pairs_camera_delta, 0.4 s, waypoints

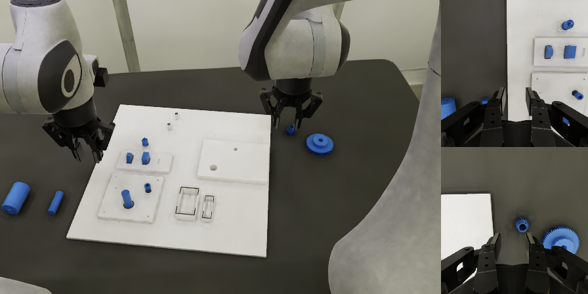R 152 -58 937, 0 68 73, 99 9 -9, 34. L -265 12 817, -2 67 74, 99 9 -5, 29. Camera 702, 0 -67 -74

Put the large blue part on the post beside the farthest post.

R: position x=+74 y=+19 z=-18 rotation rx=+1.1 ry=-0.8 rz=-0.7 grip=+13 | L: position x=-66 y=+45 z=-33 rotation rx=+0.2 ry=+1.1 rz=-0.4
